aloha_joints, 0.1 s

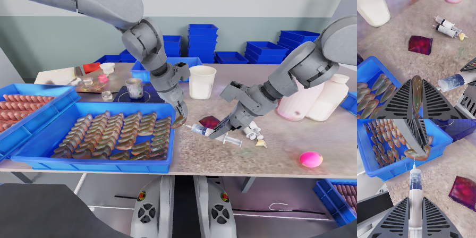R joints -28 -73 -45 -135 87 -75 7, 177 -110 140, 24 44 -87, 87 -49 -1, 32. L joints -38 38 123 -109 -128 44 18, 270 11 165, 30 -31 -90, -73 -68 0, 23. Base. Camera -235 25 532, 79 1 -62, 1 -100 0
[-0.663, 0.655, 2.147, -1.902, -2.235, 0.771, 0.317, 0.19, -0.495, -1.280, -0.779, -2.361, 1.511, -1.312, 0.117, 0.26, 0.000, 0.000, 0.000]

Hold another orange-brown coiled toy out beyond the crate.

[-0.663, 0.725, 2.151, -1.900, -2.046, 0.836, 0.128, 0.00, -0.506, -1.330, -0.769, -2.383, 1.487, -1.282, 0.162, 0.00, 0.000, 0.000, 0.000]
